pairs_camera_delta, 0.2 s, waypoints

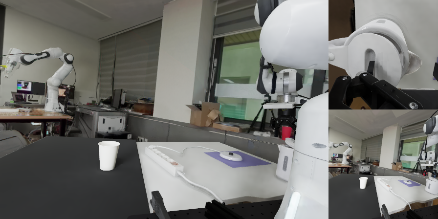R 615 147 823, -6 100 -5, -41 2 91, 87. Camera 311, 10 -99 -4

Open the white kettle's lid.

position x=+12 y=+11 z=-14 rotation rx=-12.2 ry=+1.0 rz=-5.1 grip=+1
